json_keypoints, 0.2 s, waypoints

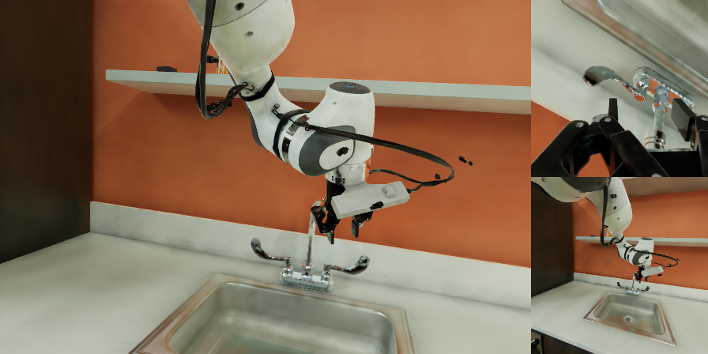R 697 -335 173, 48 -2 -88, -47 84 -28, 50. Camera -79 -378 402, 95 28 -15, 30 -95 7
{"arm": {"points": [639.7, -331.9, 278.5, 713.4, -364.0, 182.7, 680.1, -305.1, 163.3]}}

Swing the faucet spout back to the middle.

{"arm": {"points": [665.8, -292.4, 281.9, 731.8, -331.6, 183.2, 711.9, -266.3, 168.6]}}
